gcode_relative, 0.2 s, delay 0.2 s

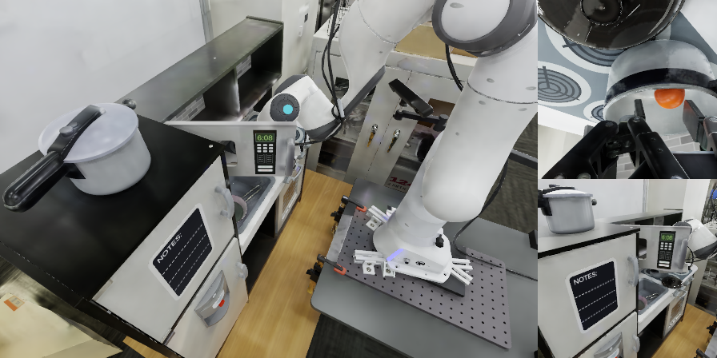R 543 -104 71, 44 -44 -78, 70 72 0, 41. Camera 181 531 691, 30 -59 -75, -89 -46 0

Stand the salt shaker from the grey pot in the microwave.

G91 G1 X-0.1 Y-0.1 Z0.4 A0.0 B0.0 C0.0 S40.7
